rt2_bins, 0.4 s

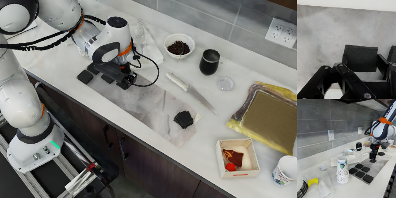R 397 -31 58, -1 0 -100, -22 98 0, 52. Camera -50 -661 1043, 39 41 -82, 72 -69 0

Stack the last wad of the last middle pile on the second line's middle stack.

0 128 172 119 128 128 131 220
